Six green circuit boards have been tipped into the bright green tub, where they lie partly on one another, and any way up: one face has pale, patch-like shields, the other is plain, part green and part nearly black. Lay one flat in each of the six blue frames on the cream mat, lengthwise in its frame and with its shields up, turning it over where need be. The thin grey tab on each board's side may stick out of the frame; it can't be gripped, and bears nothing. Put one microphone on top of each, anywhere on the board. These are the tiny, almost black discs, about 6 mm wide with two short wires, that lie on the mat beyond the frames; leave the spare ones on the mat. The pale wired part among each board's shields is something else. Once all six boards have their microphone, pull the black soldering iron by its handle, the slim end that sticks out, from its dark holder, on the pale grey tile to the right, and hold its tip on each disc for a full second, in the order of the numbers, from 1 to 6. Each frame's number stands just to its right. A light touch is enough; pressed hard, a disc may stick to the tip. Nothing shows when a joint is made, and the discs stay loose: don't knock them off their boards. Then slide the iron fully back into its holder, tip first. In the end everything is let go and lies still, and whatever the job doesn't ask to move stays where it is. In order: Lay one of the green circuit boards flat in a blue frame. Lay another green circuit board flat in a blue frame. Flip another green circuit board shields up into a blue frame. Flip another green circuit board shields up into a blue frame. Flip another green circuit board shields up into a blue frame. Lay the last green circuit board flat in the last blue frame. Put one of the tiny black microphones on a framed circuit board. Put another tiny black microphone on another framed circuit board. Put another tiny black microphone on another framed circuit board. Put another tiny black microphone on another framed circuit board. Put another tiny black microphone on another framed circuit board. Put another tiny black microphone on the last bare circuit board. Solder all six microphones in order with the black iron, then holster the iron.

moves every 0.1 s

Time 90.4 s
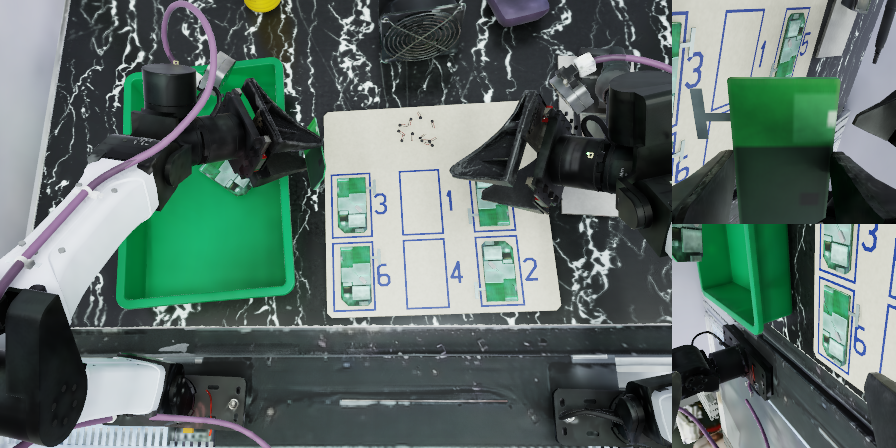C572 R526675316418544537547588498086 L478680330575554539549416522043

R470473508502495531500 L552461494516511465490
R470476506503494530500 L549461495515511466490
R472477503504494527500 L543465495514510469490
R475477500506494524500 L535466495513509473490
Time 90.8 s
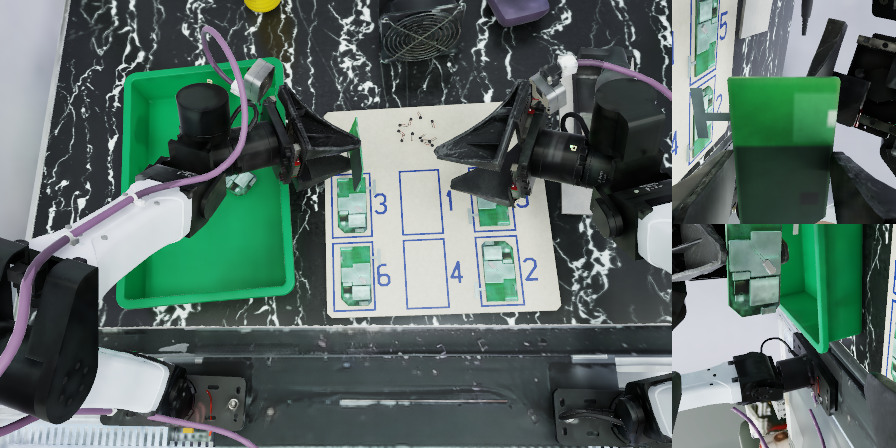C572 R519674320411526537525597494086 L492678328588531536528405515043

R483477497507495518500 L523465495512507479490
R486479495507495515500 L518465494512507482490
R488482493507495513500 L515469493511506484490
R488488492505495511500 L515476491509507486490
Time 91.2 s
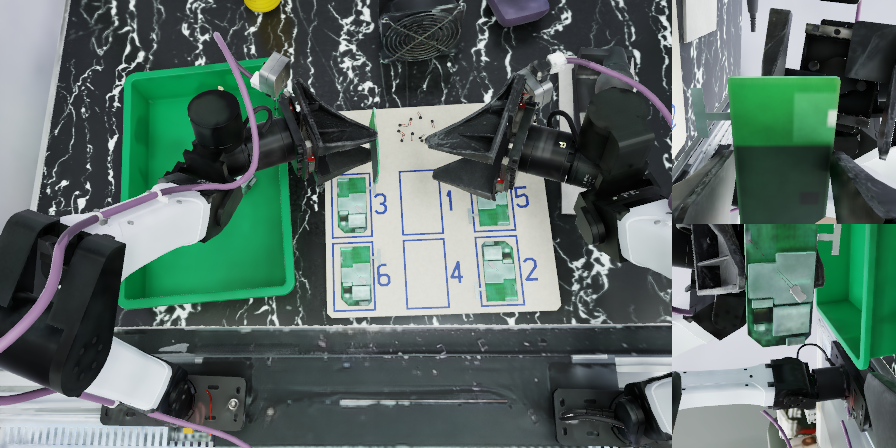C572 R515671322408513537512599497086 L497674329592517535515401508043

R489493490504495510500 L514481489507507487490
R491493490504495509500 L512481489507506488490
R492493491504496509500 L510480490508506489490
R492493491504496508500 L510481489508505489490
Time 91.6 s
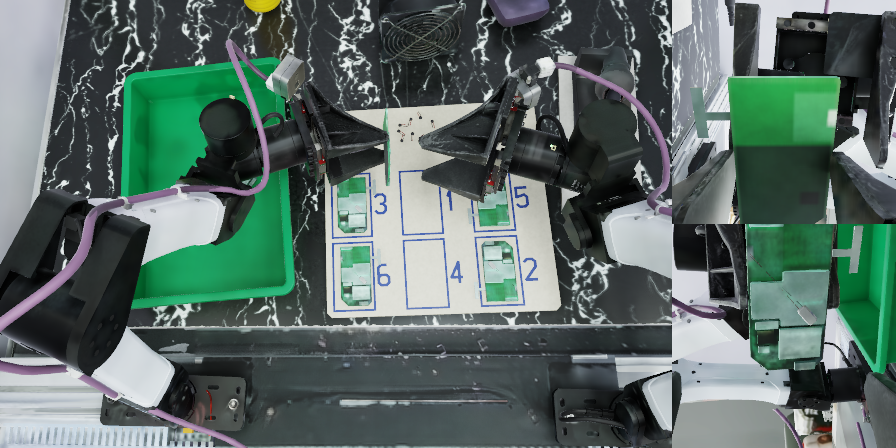C572 R512671322407506536505600496086 L501673328594509533508400506043

R493493491504497507500 L509482490507505490490
R495493491504497505500 L506483490507504492490
R497494491504498504500 L503484492506504494490
R499495492504498503500 L501484493506503495490
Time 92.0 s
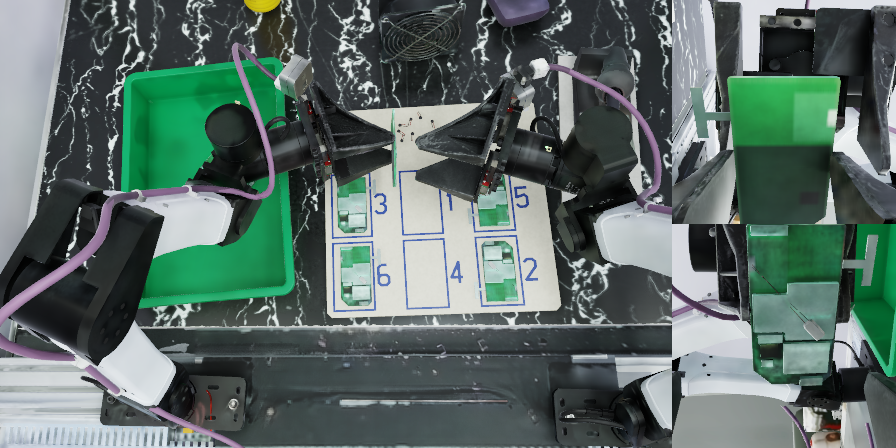C572 R511670322406502535501600497086 L503672327595505532504400504043

R499497492503498502500 L500486493505503496490
R499498492503498501500 L500487493505503496490
R499498493502498501500 L500487493505503496490
R499498495 L500489494505503497490
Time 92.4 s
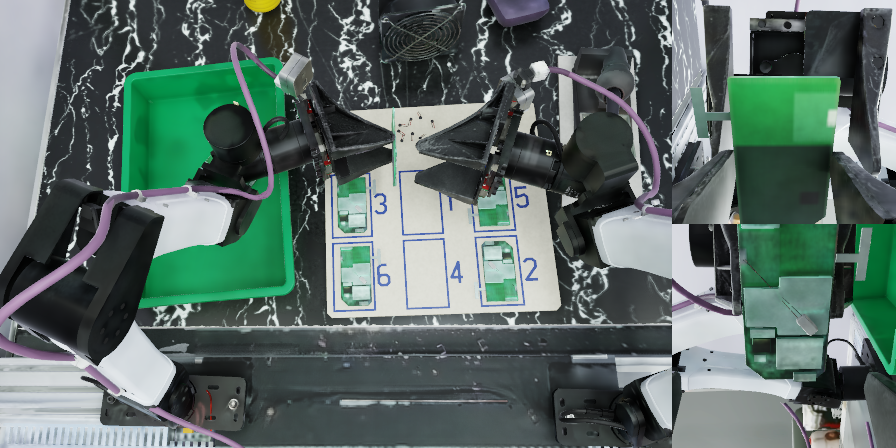C572 R511670320406501534500600499086 L503671327595502531502400502043

R499498497 L500491494504502497490
R500499498 L500494496502501498490
L500496497
L500497499
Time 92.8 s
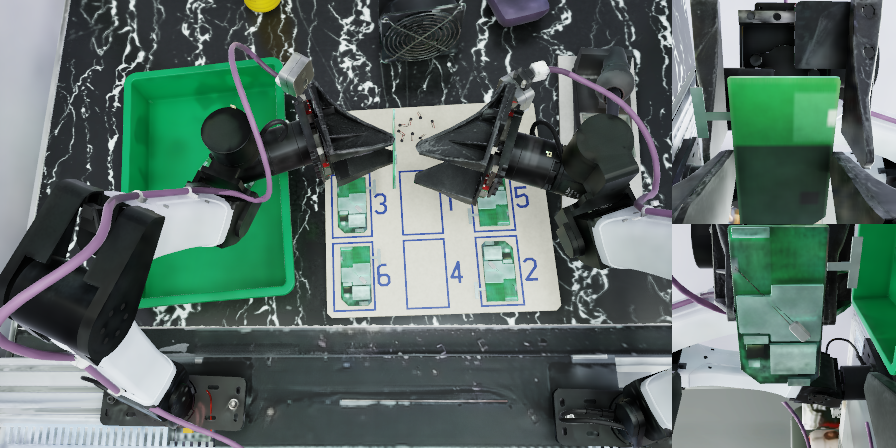C572 R510669320406500534500600500086 L503669326596500529500400500043

hold
hold
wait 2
R494500501
R490500501
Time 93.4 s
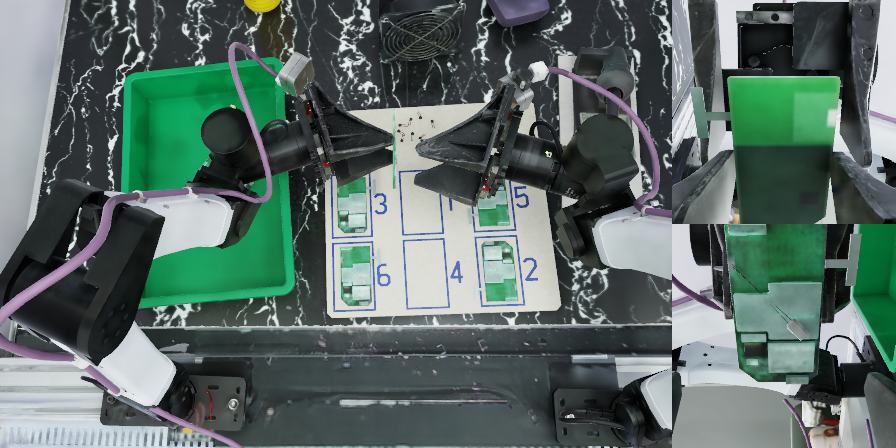C572 R510669319405500533500600500086 L503669326596500529500400500043

R487500502500501499500
R487500504
R489500509500504499500
R490500511501505499500 L500502501
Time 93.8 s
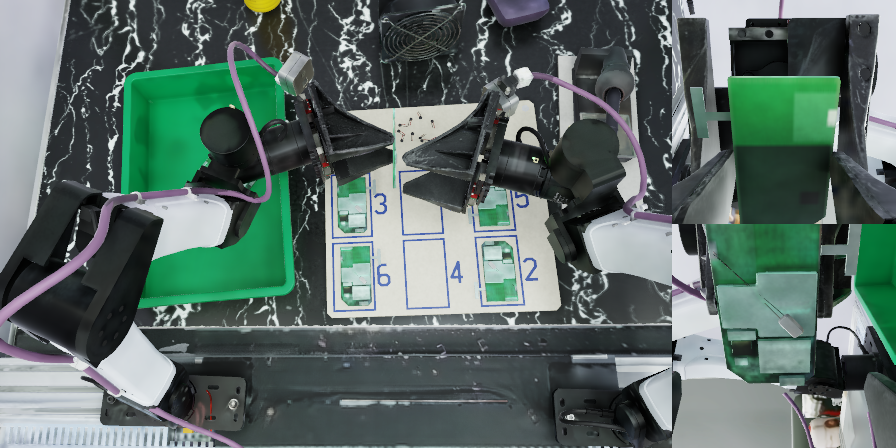C572 R506670317405500530500600499086 L503668326596499529499400499043

R490500512501505499500 L500502501
R490500513501505499500 L500502500
R493499513501505499500
R496497513502504499500
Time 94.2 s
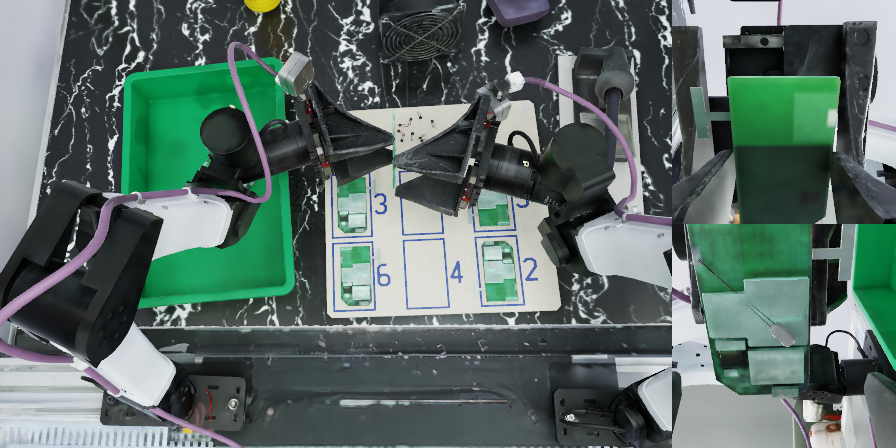C572 R504671317405501531501600498086 L503669326596499529499400500043

R497496514502504499500
R498495513503504499500
R498495513503503499500
R498494512503503500500
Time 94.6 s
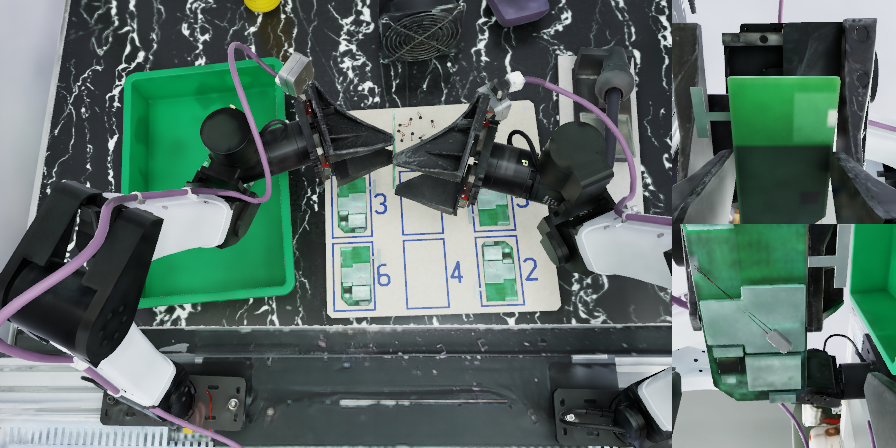C572 R504671318405502533501600498086 L503669326596500529500400500043

R498494511503503500500
R499498507
R500501504
R500502501
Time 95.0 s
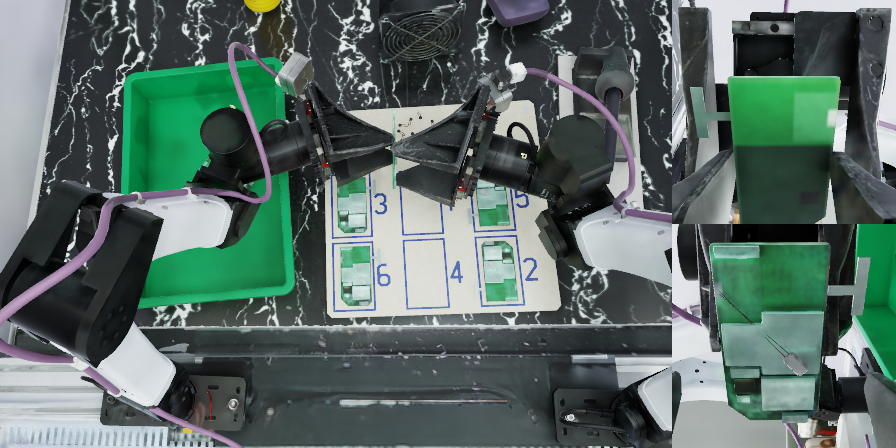C572 R504670320406501535501600501086 L503669326596500529500400500043

hold
hold
R500499499500499500460
R500499499500499500460
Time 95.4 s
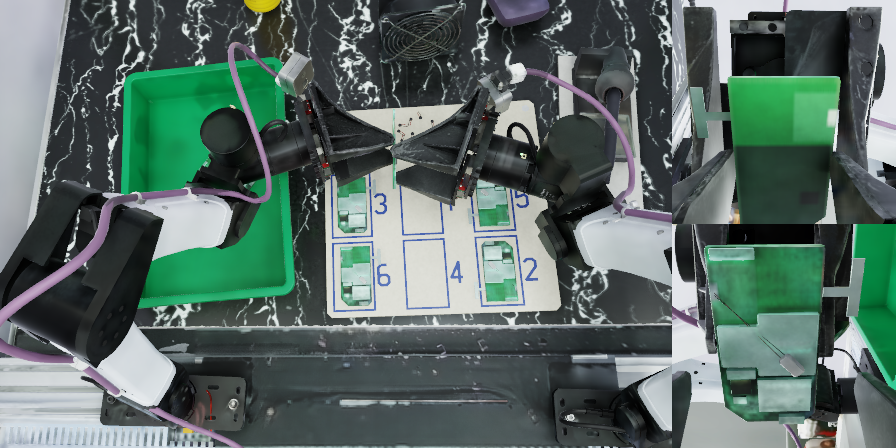C572 R504670320406501535502600500063 L503669325596500529500400500043

R500499499500499500460
R500499499500499500482
R500500499500499500486
R500500499500499500487
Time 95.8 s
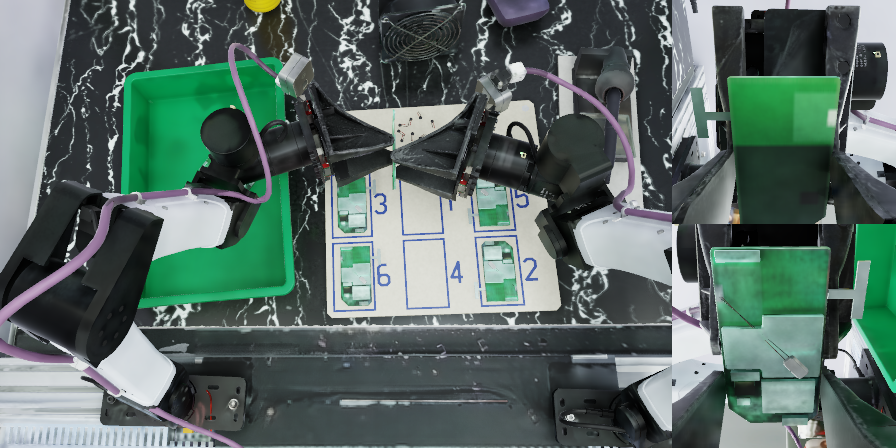C572 R503670320406501535502600500044 L503669325596500529500400501043

R500500499500500500487
R500500499500500500487
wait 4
L500499501501500500535
L500499501501500500535
L500499501501500500530
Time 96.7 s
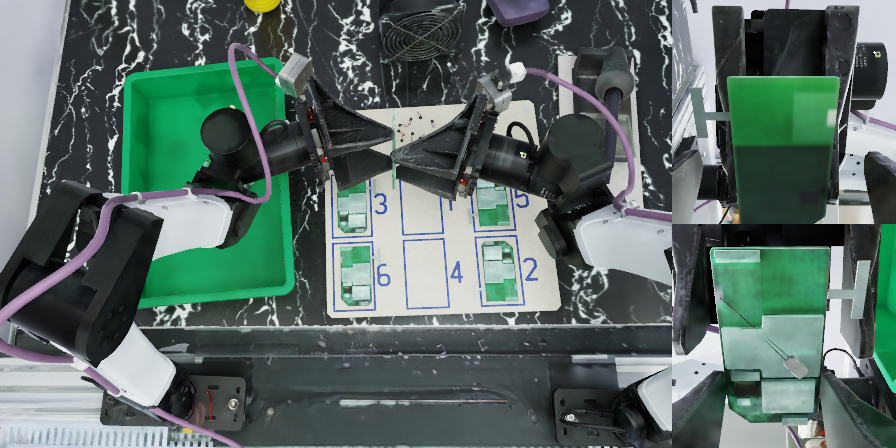C572 R503670320406501535502600500044 L503669325596500529500400501076

hold
hold
hold
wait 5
R509503500500500495490 L486501502498498505500
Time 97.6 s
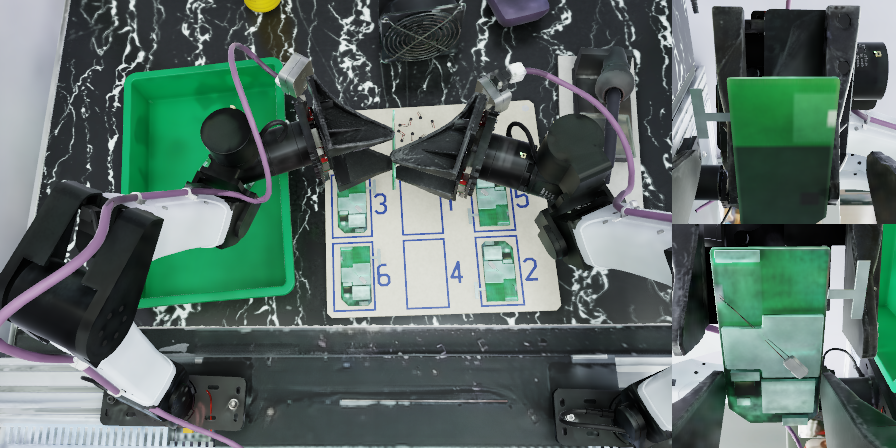C572 R503670320406502535502600500044 L503669325596500529500400500077

R518506501500500490490 L471503504496495509500
R518505501500500491490 L472502502496495509500
R517508501500500486490 L466507503493492513500
R512514500499499482490 L468520500487492518500
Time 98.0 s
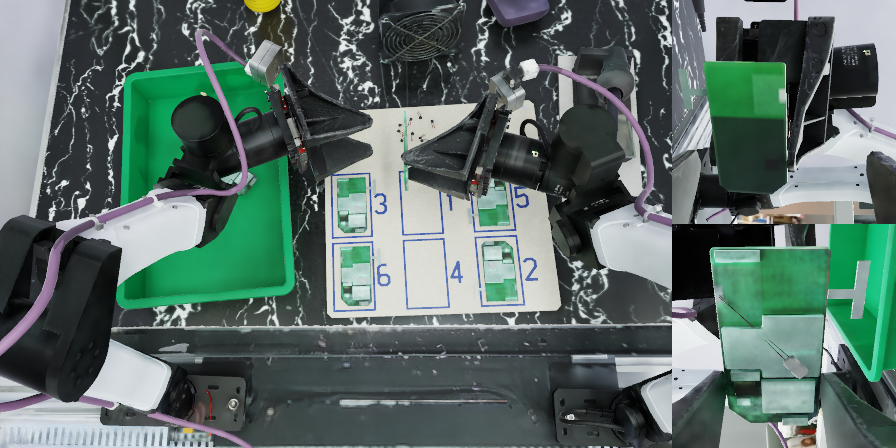C572 R507672320407511536512599501044 L495665328593506536507400498077

R509519500498499477490 L464529500482490523500
R509518502500499476490 L460530503481487525500
R508521503500500474490 L460528506482486526500
R508526502498501473490 L460529507482486527500
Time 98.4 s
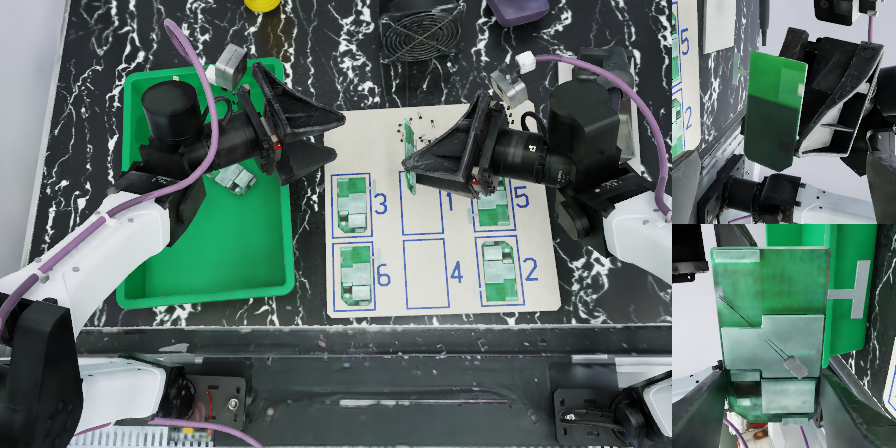C572 R509676320411530534532595502044 L485668330585528545526404510077

R507528501498501472490 L459531506481485527500
R506526500498501472490 L457532504481485527500
R506524500499501472490 L456531502481485527500
R507523501500501472490 L455528501482485527500
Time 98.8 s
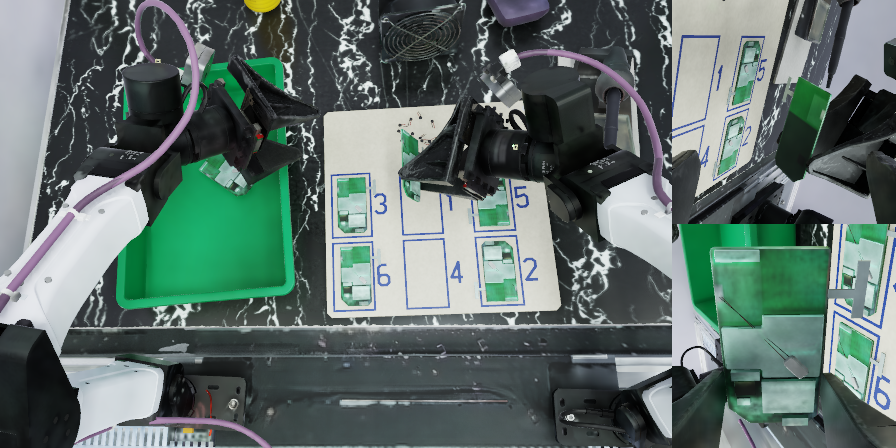C572 R509682320421551534555584502044 L474673333569552550545415526077

R508524502499502472490 L455525501482485527500
R508527502499502472490 L455524500483485527500
R508529503498502472490 L454526500482484527500
R509530502498503471490 L453529500482484527500
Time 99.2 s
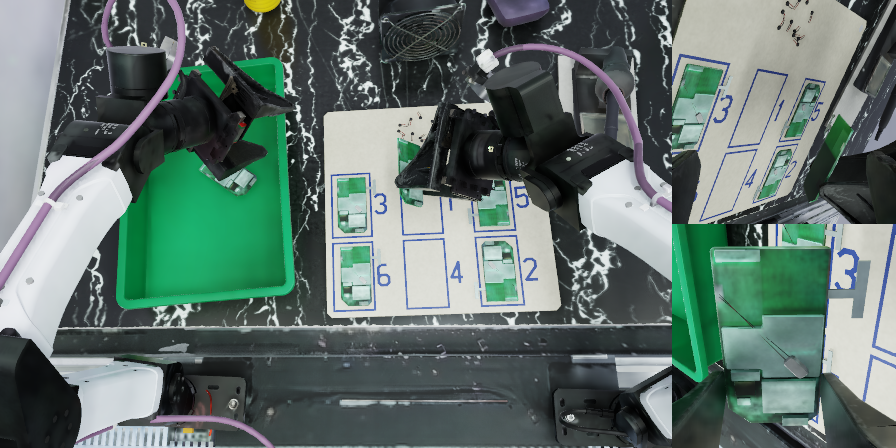C572 R509688320435568534573568504044 L463675336548570553558430540077

R510528503498503471490 L453533500481483527500
R510526504499503471490 L453534500481483526500
R511525504499503472490 L455535499482483526500
R512525504499503472490 L456536499482483526500
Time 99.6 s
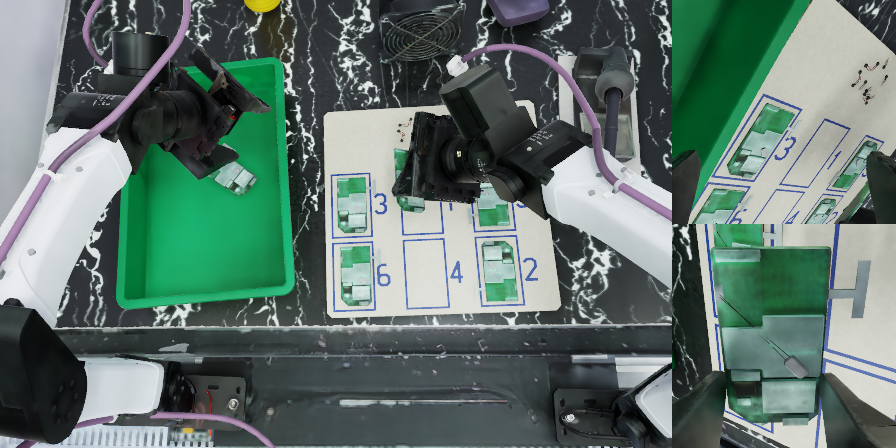C572 R509694320453582533588548504044 L453682339524584548565450556077

R513524503499503471490 L459538498483483527500
R512523503499503471490 L462539497483482527500
R513522503500503471490 L468541495484482527500
R514521503500504472490 L473540494485482526500
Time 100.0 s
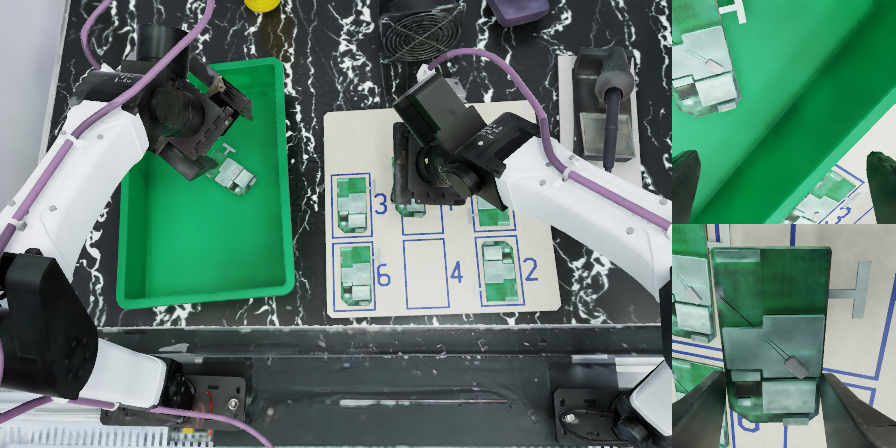C572 R509700320474591533597526505044 L444692340498592538566473570077

R515516503500504477490 L479530493488485520500
R514515503500504483490 L482526493491488515500
R514514503500504487490 L484522493494490511500
R511514503500504490490 L487522494495492509500
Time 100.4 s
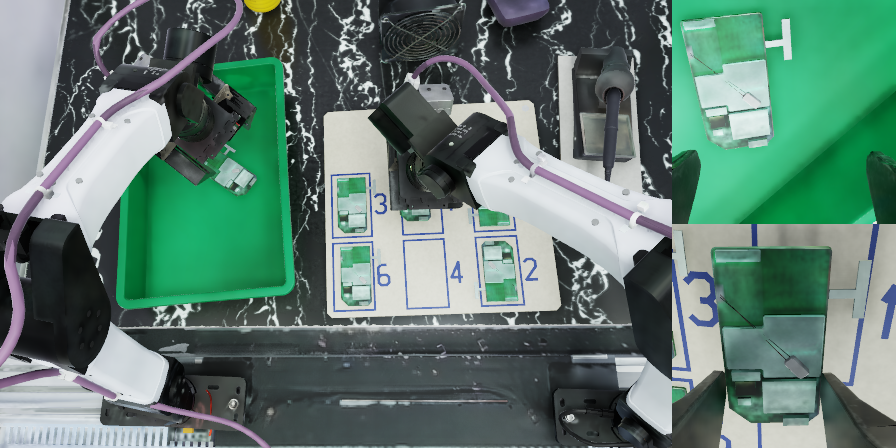C572 R511704320487593534599512505044 L441698340484593532563485576077

R509513503500503492490 L490524493495493508500
R506512503500503493490 L491524492495494507500
R506509503500503494490 L491523490495495506500
R505509504501503494490 L491523489494495506500
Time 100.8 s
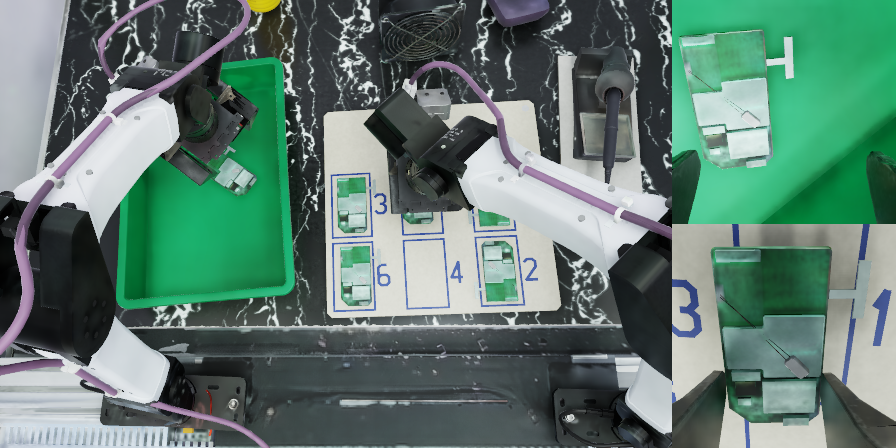C572 R512707319491594533600508505044 L441701341481593532562486577077

R505509504501503494490 L491523488494495505500
R504509504501503495490 L491524488494495506500
R504508504501503495490 L491522487494496505500
R504505504501503496490 L492519487494496505500
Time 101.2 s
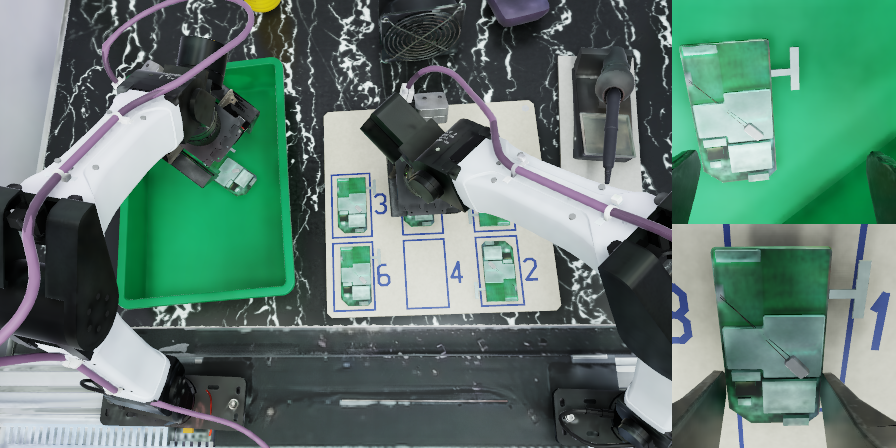C572 R512709319494594533600505505044 L441704341479593531562487578077

R503504505501503497490 L492516487494496505500
R503503505501503497490 L492514487494496505500
R503503505501503497490 L492514487494496504500
R503502505501503497490 L492514487494496504500
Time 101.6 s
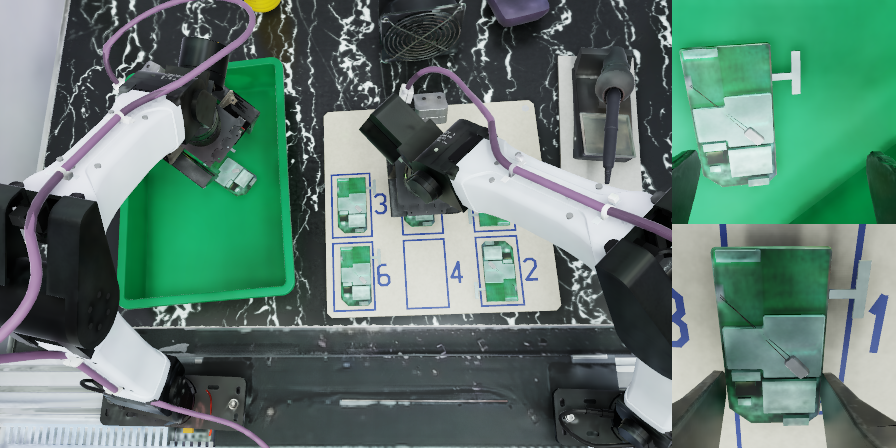C572 R513710319495594533600504505044 L440705341478593531561488578077

R503502504501503498490 L493513487494497504500
R502500503 L494509489495498503500
R502499501 L497504493497499502500
L498500496
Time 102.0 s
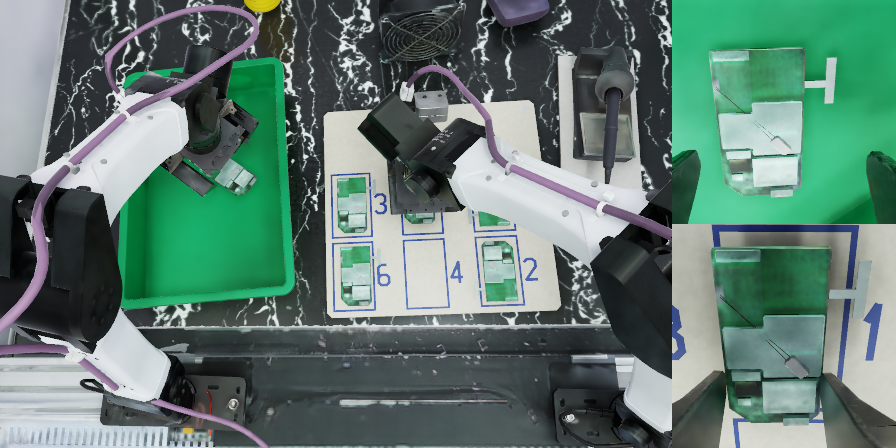C572 R513710321497594535600503503044 L439708339475593526559493580077

L500499498
R501501499 L500499499
R501501499
hold
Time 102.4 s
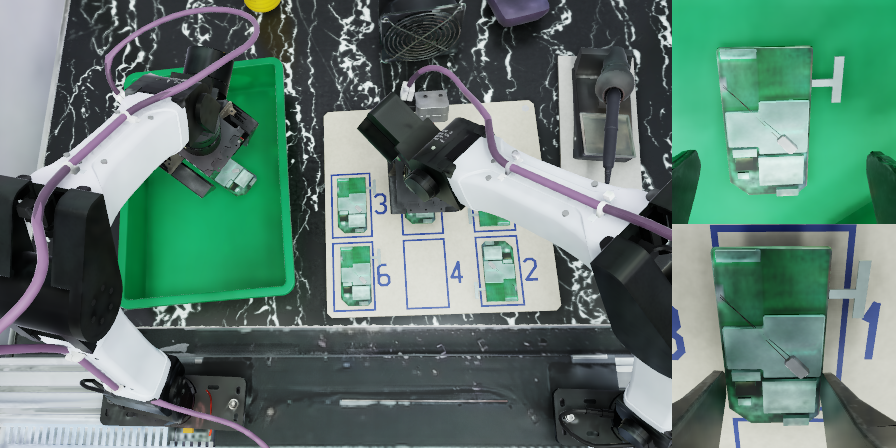C572 R513710320497594535600502502044 L439708338474593525559494580077

hold
R501504499499499499490 L501505499499500499486
R502507499 L500509498498500499486
R502509498498499498490 L500512497497500499489
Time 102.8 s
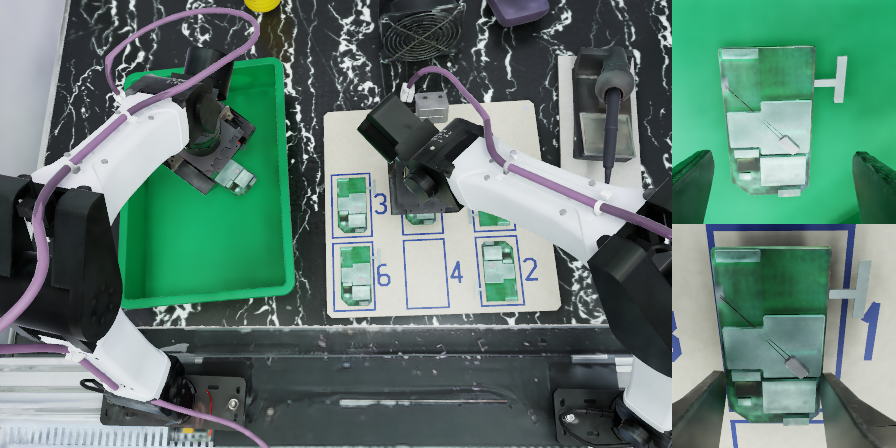C572 R513711320498594534600502502044 L438709338474593525559495580064

R502508498 L500514497496500499500
R502508498498499498490 L501513498497500499500
R502507499 L501512499497500498500
R502507499 L502511499
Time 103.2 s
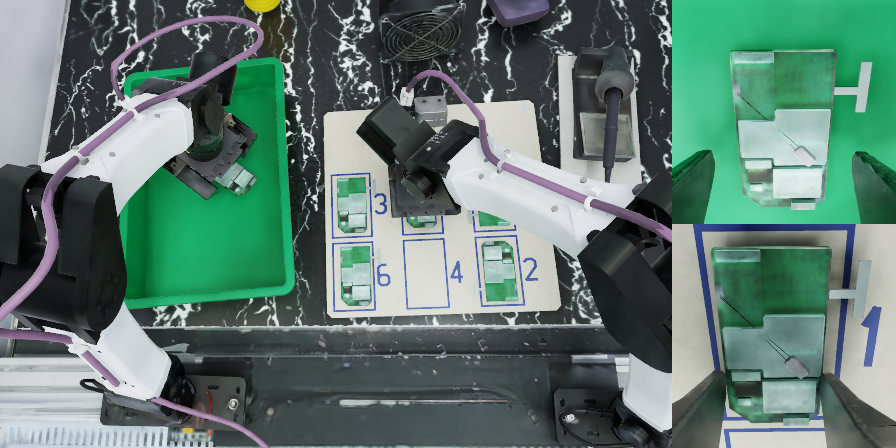C572 R514713320499595532600500502044 L438712336473594521559499581064

R502506499499499499490 L501511499498500498500
R501504499 L503509500
R501503499 L503506501
R501502500 L503504502
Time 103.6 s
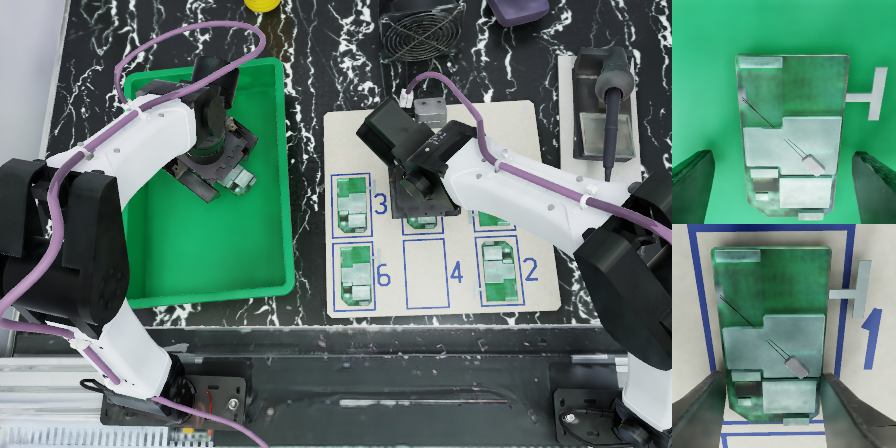C572 R514714320500595532600499502044 L438714335473594519559501581064

R501502500 L503502503
L503502502
L503502502
L503502502
L503502501
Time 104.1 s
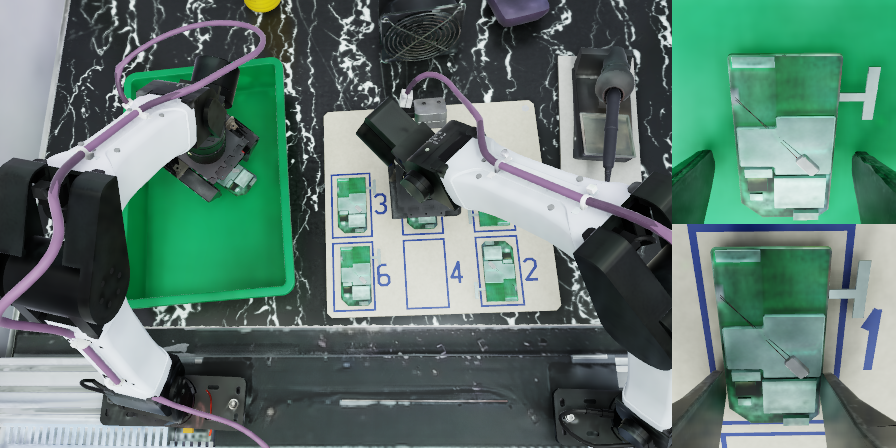C572 R514714320500595531600499503044 L439714336474595520559500581064

L501502501
hold
hold
hold
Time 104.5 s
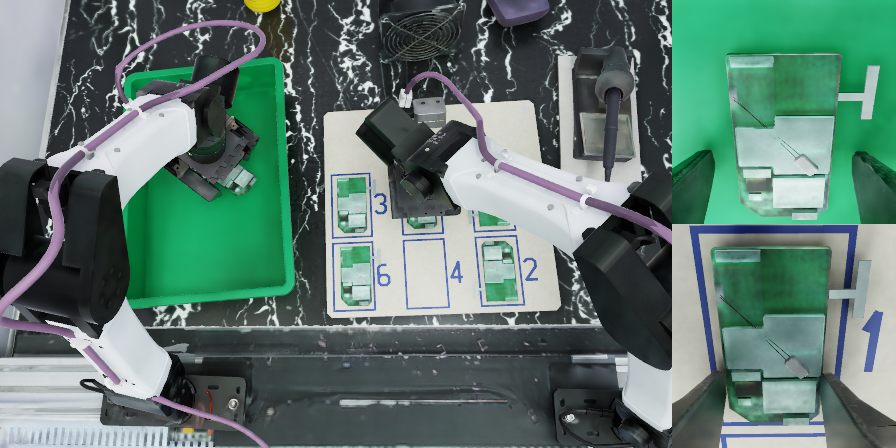C572 R514714320500595532600499503044 L439714336474595520559499581064

hold
R501501498
R501502498
R501502498
R501502498
R501501498
R501501498
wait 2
R501501499499500499527 L501501500500499499466
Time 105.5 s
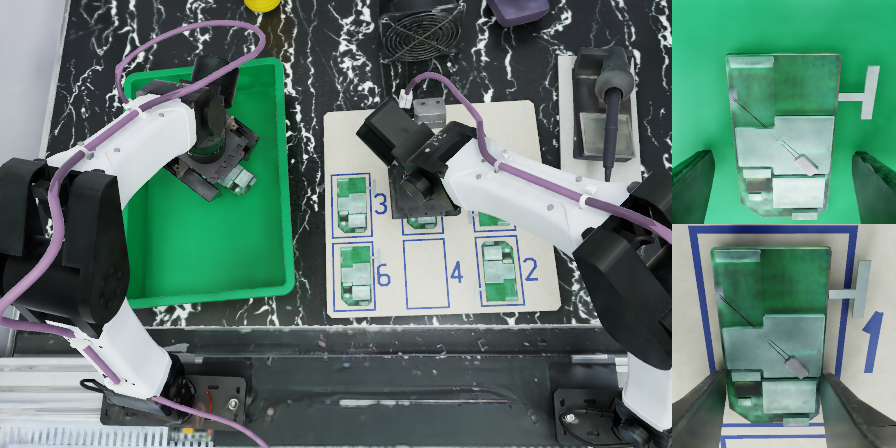C572 R514714320500595532600499503045 L439714336474595520559499580060

R501500499499500500527 L501501500500499499466
R500500500499500500524 L500501500500499499475
L500501501500499500487
L500501501500499500487
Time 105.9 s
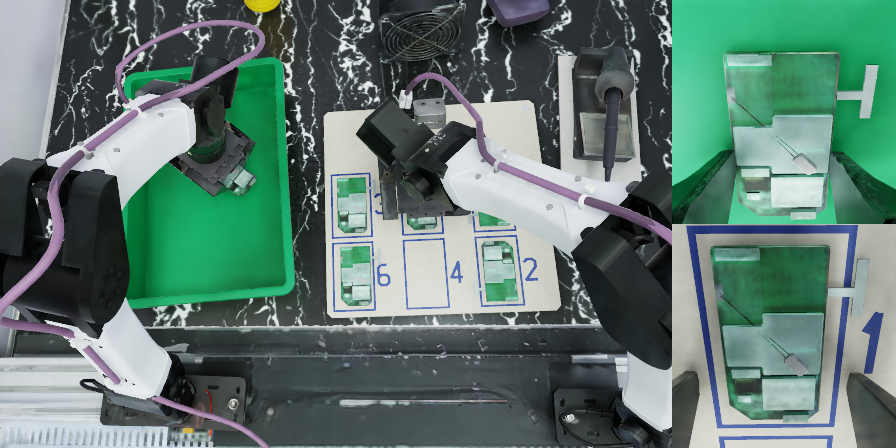C572 R514715320500595531600499503069 L439714336475595519560499580043

L500501501500499500487
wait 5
R498484501503500502500 L500494503502499499490
R496469504506500505500 L501488504505499499490
R495460506508500507500 L501483506506499499490
R495441508510499507500 L502463507508503498490
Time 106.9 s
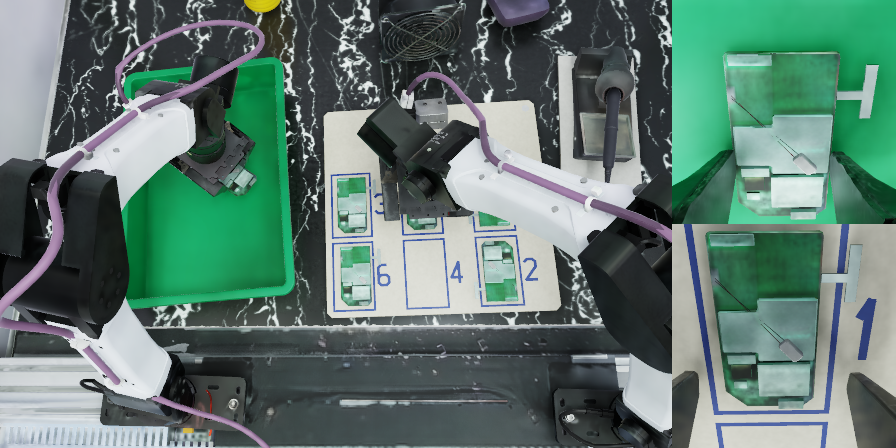C572 R514712319499595531600500503069 L439714336476595520560498580043

R493426510511499506500 L503443509509506498490
R500419508511498504500 L512427503508512499490
R508418506510498503500 L521417496507517500490
R523434499509498500500 L531435485504518501490
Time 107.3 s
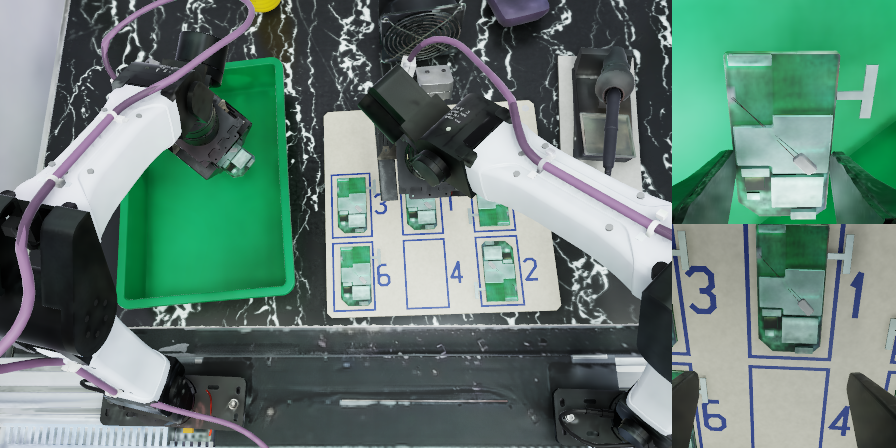C572 R513693321493592538600505506069 L443698338481594529565490575043

R532448497507498499500 L538456473500518502490
R538459497507499498500 L539473468498516503490
R532470500506500499500 L527480476499511503490
R534477498506499499500 L527480480501510502490
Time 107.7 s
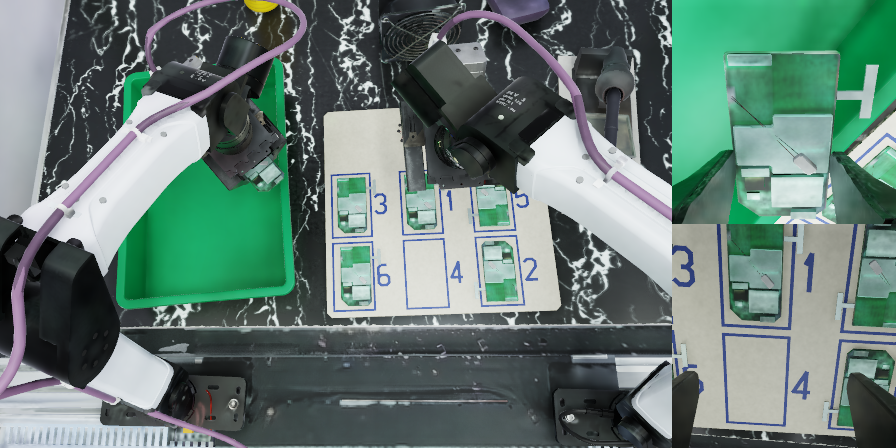C572 R521681320493591541600505507069 L455694330484595528578494563043

R536484495506498498500 L529479482503509501490
R542487493505498498500 L535479479504510501490
R533487496505499499500 L529479484505508500490
R532486497506498500500 L528479484505508500490
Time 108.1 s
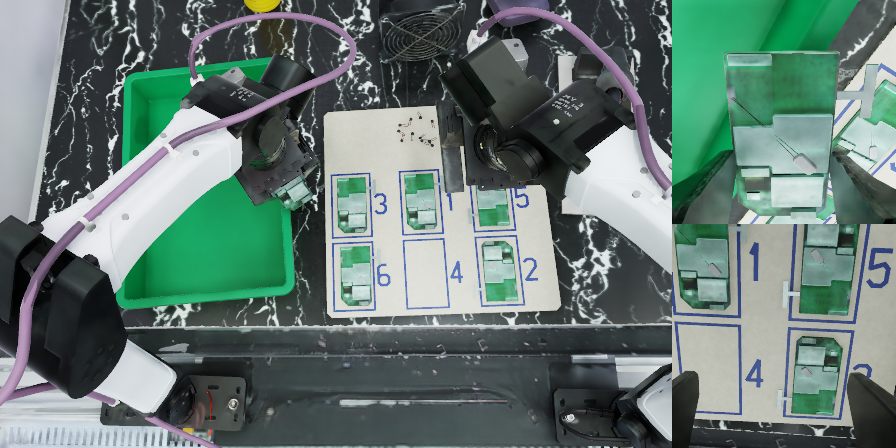C572 R531678319495590543600502508069 L466694324487595528584495553043

R532488496506498500500 L528479484505507500490
R538490494506497500500 L533480481505509500490
R530489497506498501500 L529480485505508500490
R529488498507497501500 L529480486505507500490
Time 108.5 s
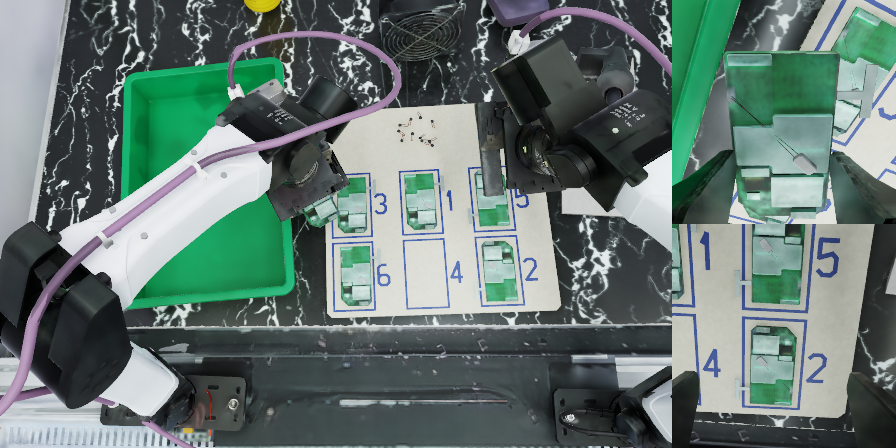C572 R542676317495589545600501509069 L476693318491595530590494544043

R529489497507497501500 L529481487505507501490
R535491496506497501500 L535483484504509501490
R529491498506498501500 L528486486504508502490
R527490499507496501500 L527489486503507502490
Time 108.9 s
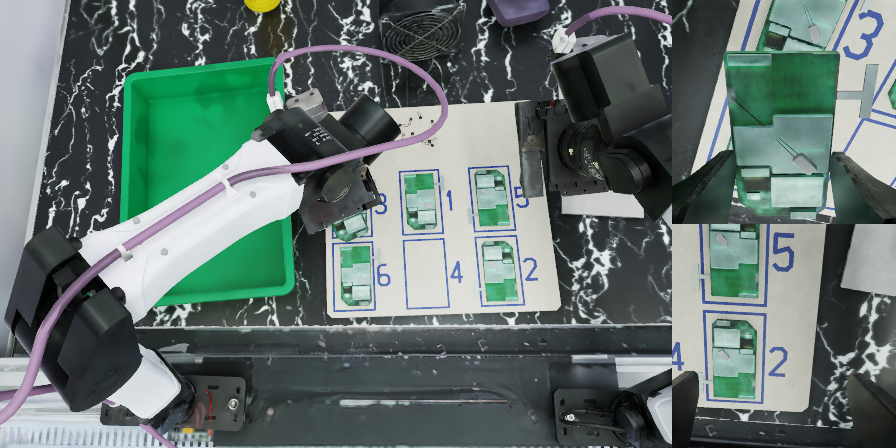C572 R552673316495588547600501509069 L486692312495595531594493535043

R528492497506496500500 L527489486503507502490
R535493495506496500500 L535487484504509502490
R529492498506497500500 L529488487504507502490
R528491496506496500500 L529490486504508502490
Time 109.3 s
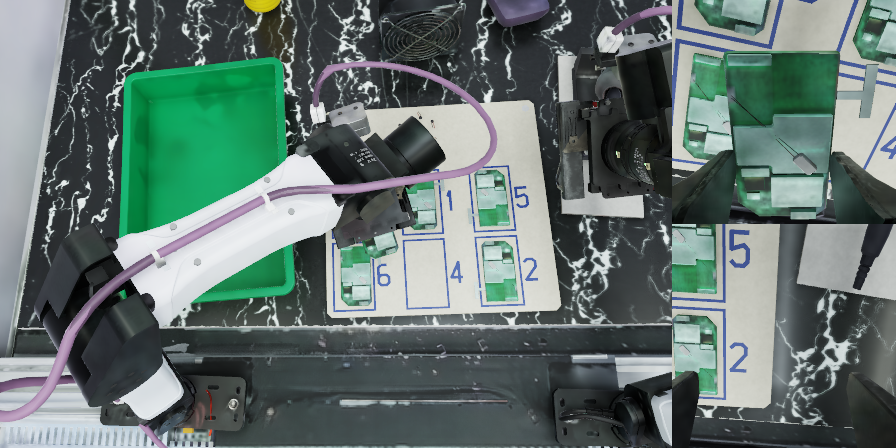C572 R562671315495587549600501509069 L497692306498595530597493525043

R528492496506495500500 L527492487504507502490
R533493494505495500500 L533492484504509502490
R528494494505496500500 L527492487504507502490
R526494494505495499500 L525500487504508501490
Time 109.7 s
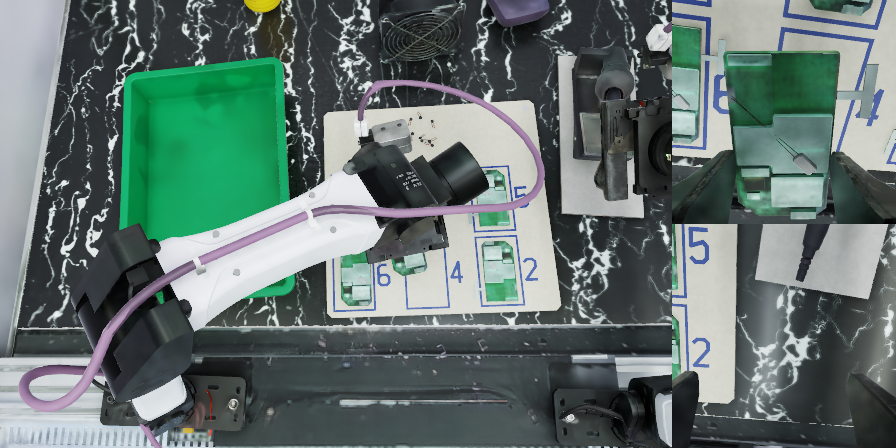C572 R572669314495585552600500510070 L507693300501595530599494516043

R526495494505494500500 L522508490504508501490
R531495494505494500500 L524514490504509501490
R526495495505496500500 L522512492504508501490
R519495496505494499500 L517512496505508500490
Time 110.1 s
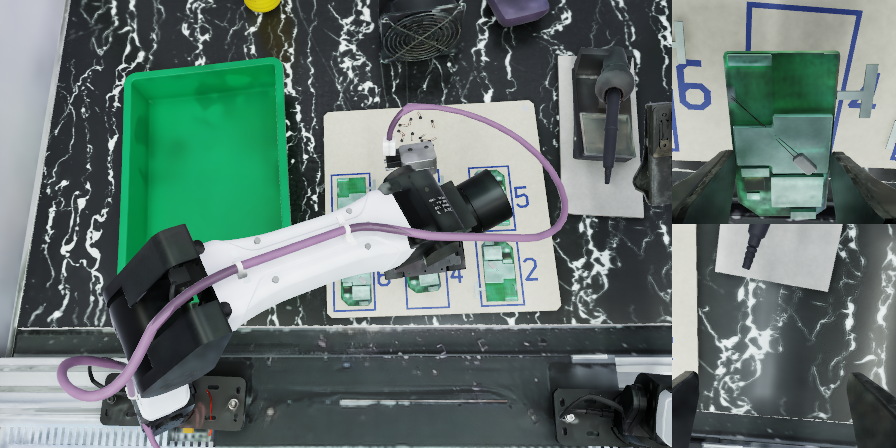C572 R582667312494585553599500510070 L512700296500596529600497509043

R514495497504494500500 L511510501505506499490
R514495497504495500500 L507510503505506499490
R515494498505497500500 L504513502504505500490
R511492500505496500500 L502512502504505501490
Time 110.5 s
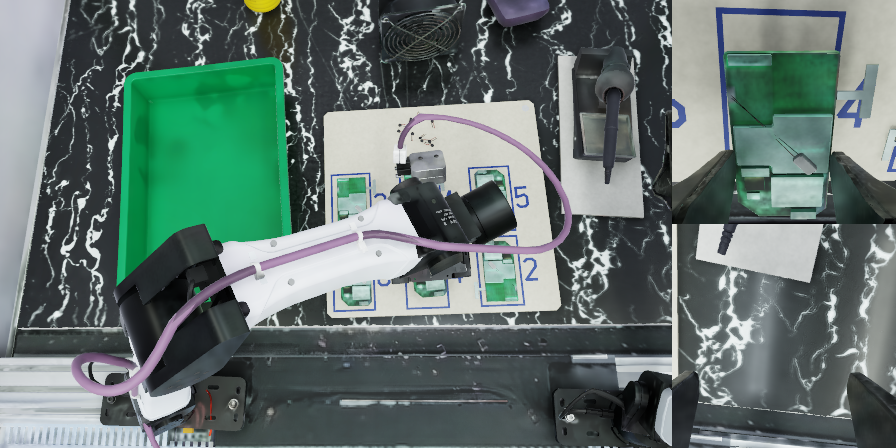C572 R587668310493585552599501513070 L514705296503595530600495506043

R507492502506496500500 L502508503504504501490
R506491502506497500500 L503505502504504500490
R506490504506497499500 L502504502503504500490
R507490504506498499500 L501505501503504501490
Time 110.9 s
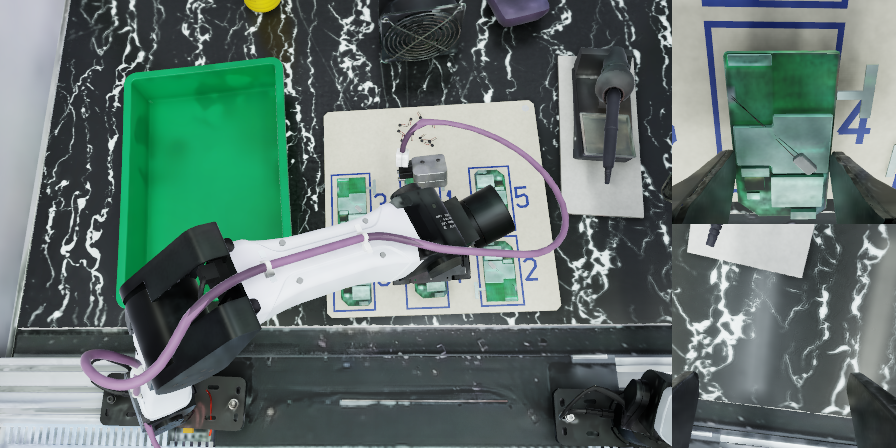C572 R589668309492585552599501514070 L515708296504595530600495504043

R507489504506498499500 L501506500503504501490
R506489505506498500500 L501503500503504501490
R503489506506498500500 L500500500503503501490
R501489507506498500500 L501497500503503501490
